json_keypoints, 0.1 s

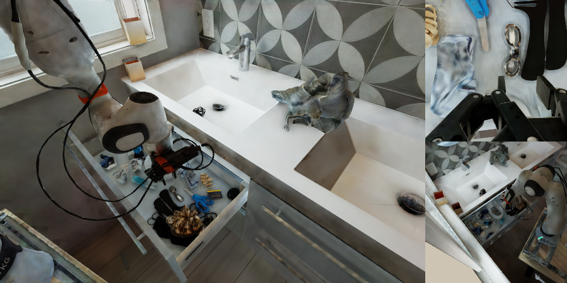R 428 -98 -179, 0 0 -100, -92 39 0, 38. Camera 106 -475 434, 63 36 -69, 46 -89 -5
{"arm": {"points": [427.6, -98.2, -59.4, 454.4, -109.6, -179.4, 401.3, -86.9, -179.5]}}

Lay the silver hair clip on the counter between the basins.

{"arm": {"points": [428.8, -97.9, -97.8, 455.3, -109.9, -217.8, 401.3, -87.7, -217.8]}}
